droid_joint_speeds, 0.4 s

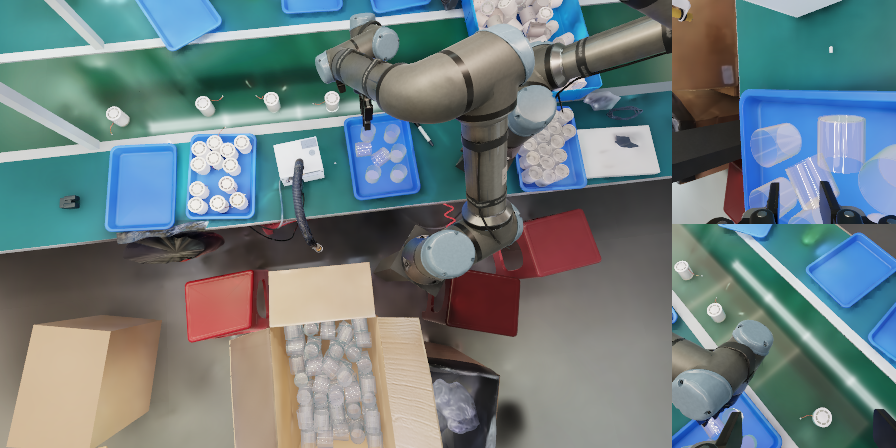R joints -73 -53 -112 -76 81 16, 375 -295 614, 49 -1 -87, -3 -100 -1, 87. L joints -119 -131 -90 -88 103 -73, 394 -74 159, -43 49 -76, 47 -59 -65, 30. Camera 197 432 1216, 9 -15 -98, -84 -54 0

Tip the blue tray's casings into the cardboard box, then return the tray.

[0.00, 0.00, 0.00, 0.00, 0.00, 0.00, 0.01, -0.20, -0.79, 1.21, -0.68, -0.08, -0.21, 0.65]
